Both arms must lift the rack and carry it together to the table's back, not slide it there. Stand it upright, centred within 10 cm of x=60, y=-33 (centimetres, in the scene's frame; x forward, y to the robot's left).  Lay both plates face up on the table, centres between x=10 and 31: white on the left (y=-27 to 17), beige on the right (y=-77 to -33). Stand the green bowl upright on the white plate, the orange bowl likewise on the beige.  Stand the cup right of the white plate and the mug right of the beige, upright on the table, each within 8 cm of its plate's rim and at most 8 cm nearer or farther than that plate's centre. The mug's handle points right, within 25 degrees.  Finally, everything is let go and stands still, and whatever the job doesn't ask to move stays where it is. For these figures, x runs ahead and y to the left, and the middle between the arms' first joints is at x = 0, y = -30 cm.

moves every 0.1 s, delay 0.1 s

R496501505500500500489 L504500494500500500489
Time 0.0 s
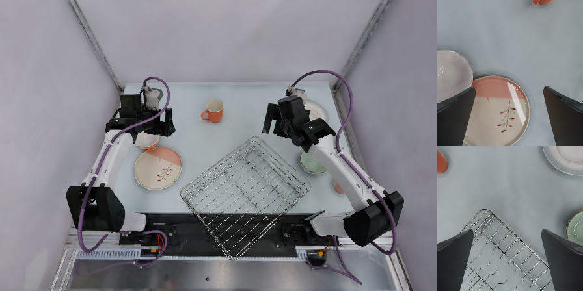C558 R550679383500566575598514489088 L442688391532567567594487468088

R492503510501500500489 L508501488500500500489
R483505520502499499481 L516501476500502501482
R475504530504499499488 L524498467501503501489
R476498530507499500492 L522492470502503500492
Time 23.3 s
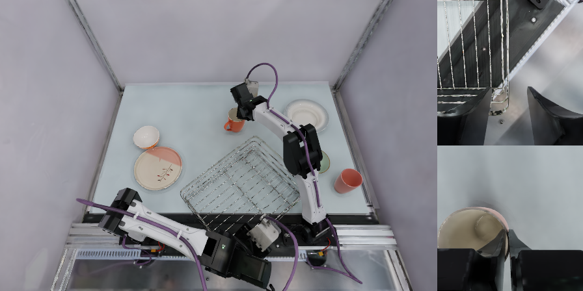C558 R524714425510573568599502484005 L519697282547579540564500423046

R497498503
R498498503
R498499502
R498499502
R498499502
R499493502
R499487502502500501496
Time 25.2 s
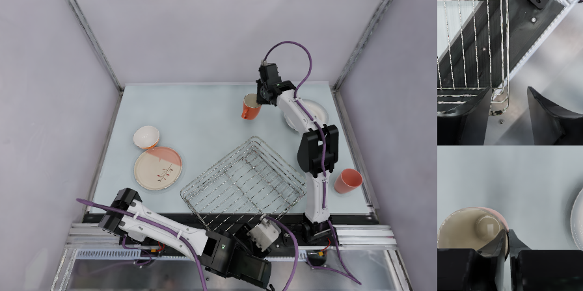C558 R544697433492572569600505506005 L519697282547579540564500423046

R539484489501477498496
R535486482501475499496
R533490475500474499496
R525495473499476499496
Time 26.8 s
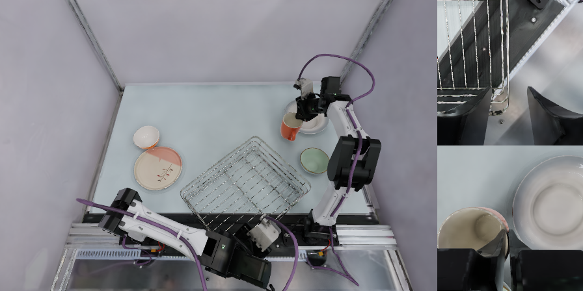C558 R577703414460573555581501559005 L519697282547579540564500423046

R493514487499492504496
R493513488499493504496
R493512489499494504496
R493515489499495505496
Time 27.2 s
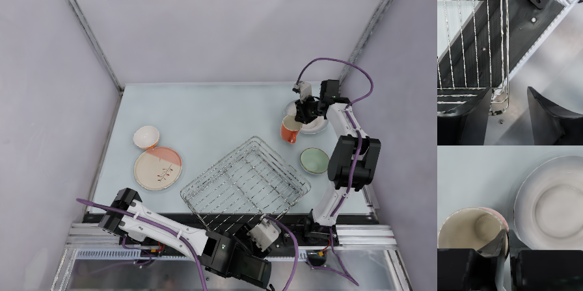C558 R577705414458573554579499562005 L519697282547579540564500423046

R493517487498495505496
R493517487497496505496
R493516488498496505496
R493513489498496505496
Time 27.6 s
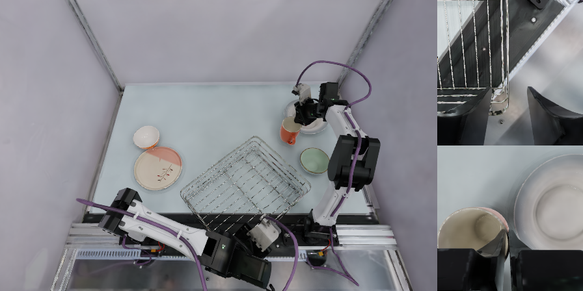C558 R577708413458573554578499562005 L519697282547579540564500423046

R493512488497496505496
R493509488497496505496
R493509488497496505496
R493509488497496505531
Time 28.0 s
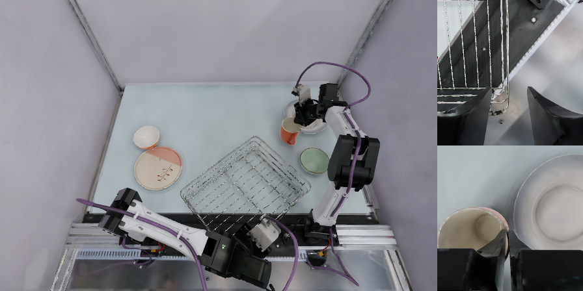C558 R577709414458572555578499562005 L519697282547579540564500423046

R493509488497496505531
R494509488497496504527
R497509489496498502500
R499508491496498500500
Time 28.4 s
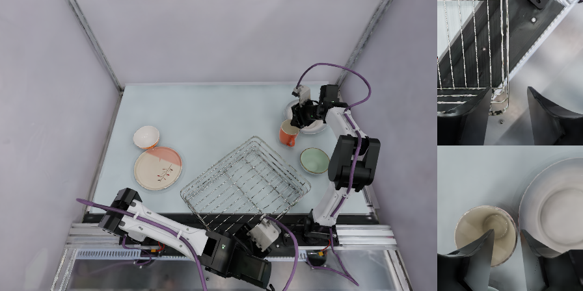C558 R575709412453570554577502564034 L519697282547579540564500423046

R500506494497499500500
R500505495
R501505495497500499500
R501504496
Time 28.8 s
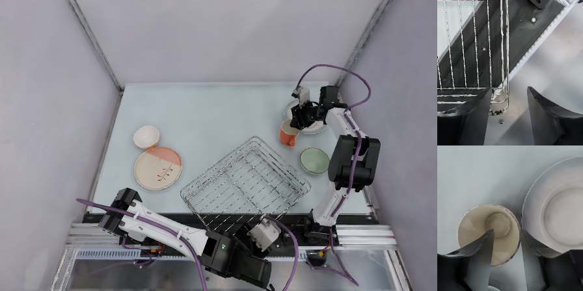C558 R575710411452570552575503566035 L519697282547579540564500423046

R501504497
R501503498
R501503498
R501503499
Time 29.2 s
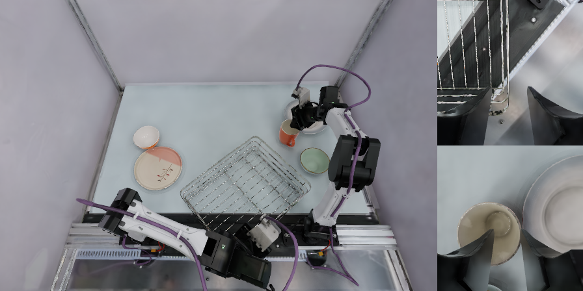C558 R575710411452571552575503566035 L519697282547579540564500423046

R501502499
R501502500
hold
hold
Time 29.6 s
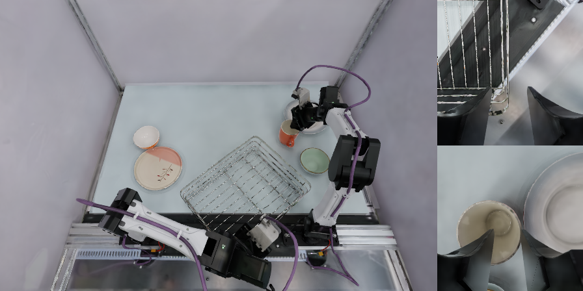C558 R575710410452572551575504566035 L519697282547579540564500423046

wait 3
R500500502
R499500502
R499494502
R500487502
R500473502
R500460503
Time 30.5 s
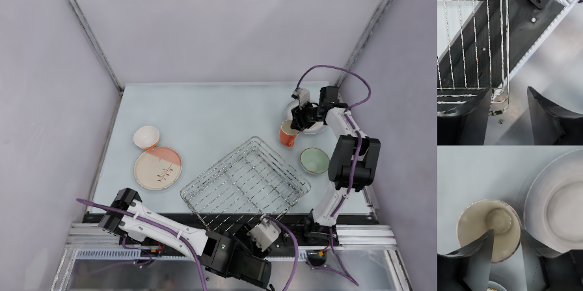C558 R575710410453573550576504565035 L519697282547579540564500423046

R499454502
R499456499
R495469486501500501506
R491477477501500502506
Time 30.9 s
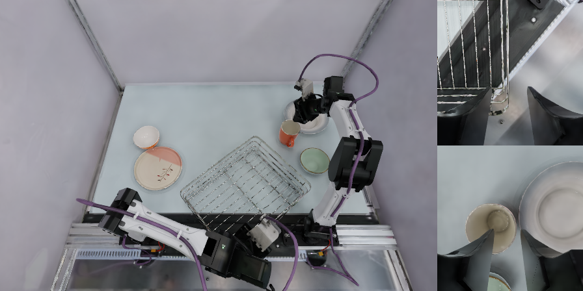C558 R576699411453572551576503565036 L519697282547579540564500423046

R486482465502500502507
R483485458503500502500
R483488464503500502500
R481489467504500502500
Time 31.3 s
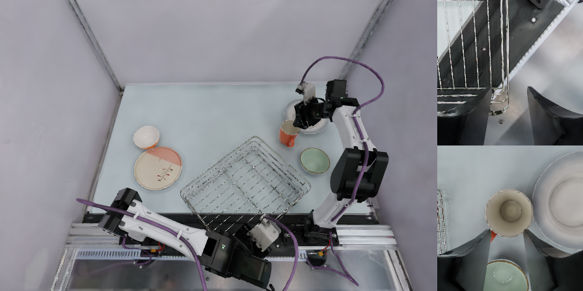C558 R573695399453572551576505564043 L519697282547579540564500423046

R481490468505500502500
R480493463504500502500
R480490462505500501500
R480488463507500501500
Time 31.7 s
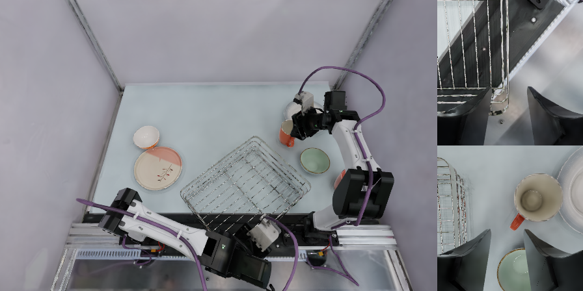C558 R568694388452571551576506564043 L519697282547579540564500423046

R481491465506500501500
R483494468505500501500
R486495475504500501500
R488498479503500501500
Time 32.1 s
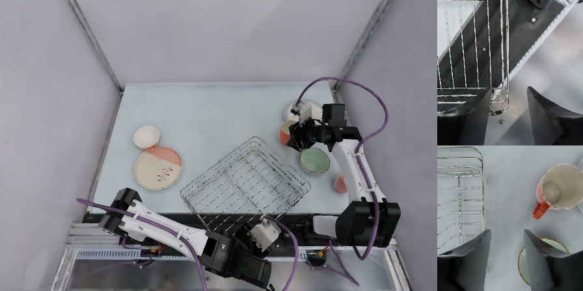C558 R563691376451568554576503565043 L519697282547579540564500423046

R491500485
R492503488
R493505490
R493508490
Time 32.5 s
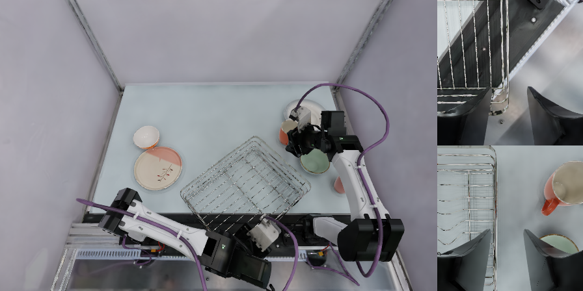C558 R561690370450567555576502565043 L519697282547579540564500423046

R493507492501501501500
R495504496
R496504500
R496505505503500500500
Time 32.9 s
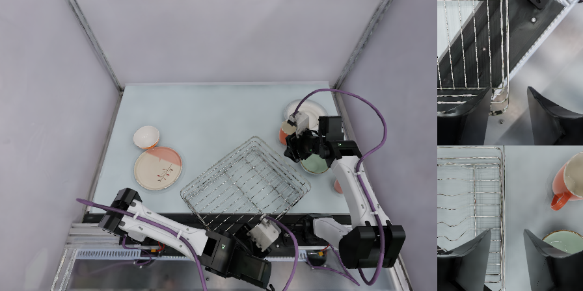C558 R559692367451568554576504565043 L519697282547579540564500423046

R496507506504500500500
R496505506504499500500
R497502506504500500500
R497498507504499500500
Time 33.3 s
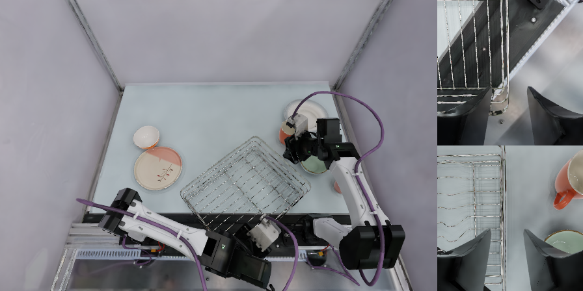C558 R559695366451568554576504564043 L519697282547579540564500423046

R497498506504499501500
R497498506504499501500
R497498506504499501500
R497498504503499500500
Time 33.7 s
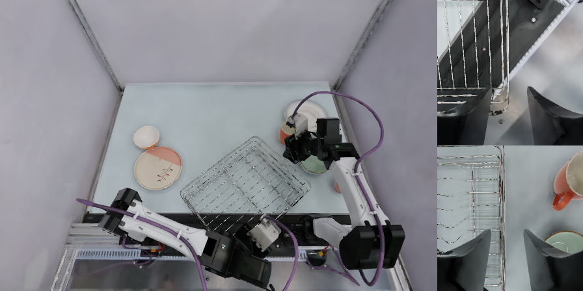C558 R559695367451568555577503564043 L519697282547579540564500423046

R497499503
R498499501
hold
hold
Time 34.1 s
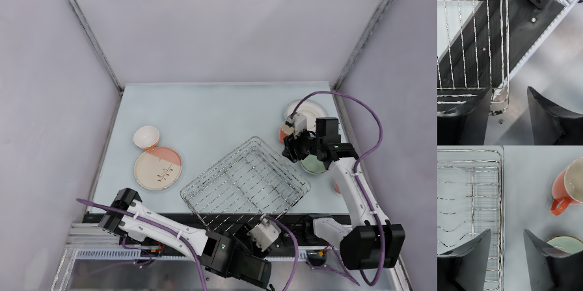C558 R558694368450566556576502565043 L519697282547579540564500423046

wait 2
R498505498
R496510498500501500500
R494517497501501499500 L501504501
R493520499502502499500 L502508503
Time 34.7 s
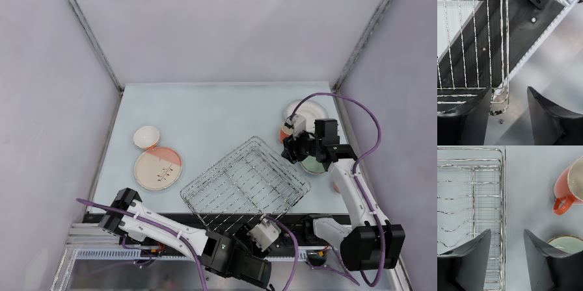C558 R557696367450567555576503565043 L519697282547579540564500423046

R496518502503502499500 L503516504500500498500
R499515506504503499500 L503525506
R502507508504502499500 L501523505
R501506507504502499500 L503518504
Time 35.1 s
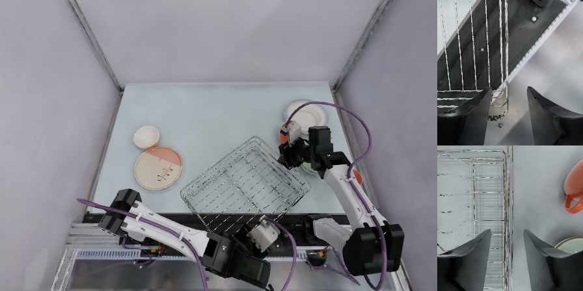C558 R556704366451567556576502564043 L519703282547579540564501423046

R501505506503501499500 L505514503
R501508505 L503517503
R501506504 L501513504
R501506504 L501512504
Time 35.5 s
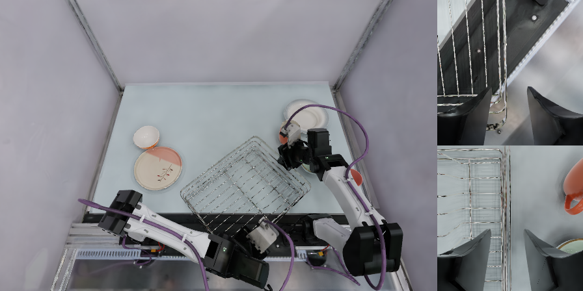C558 R556706366451566557577501564043 L520706282549578539564499423046

R501507504 L501511504
R501509503 L500514504
R501509503 L499514505
R501509503 L499514505
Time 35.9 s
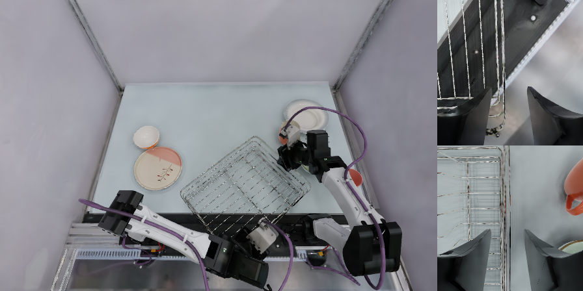C558 R556708366451566557577501564043 L521708282550578539563498423046

R501509504 L499514505
R501508503 L499513505
R501505504 L499511505
R501503503 L499509505
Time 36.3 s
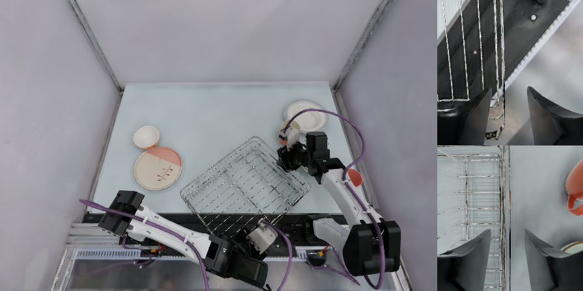C558 R556710366451565558577500564043 L521709282550578538563497423046

R501503503 L498509505
R501503502 L497509505
R501503502499500499460 L497509505501499502460
R501503502499500499460 L497508505501499502460
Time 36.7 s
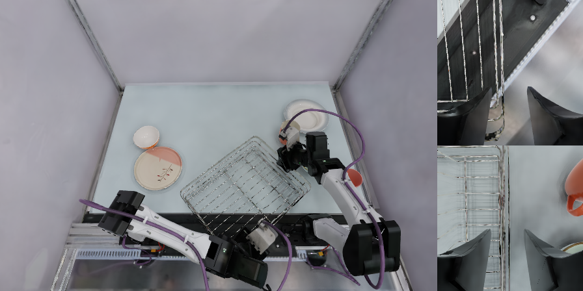C558 R556710367451565558577500564030 L521710282550578539563498423034

R501502501500500499471 L499505504501500501467
L501503501
L501503501
L501503501
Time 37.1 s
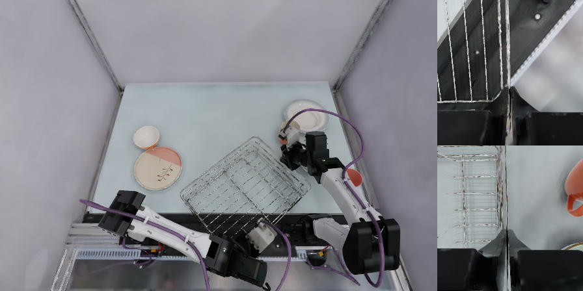C558 R556710367452565558577500564004 L520711283549578539564499423004

L501503500
L501502500
hold
R501502499
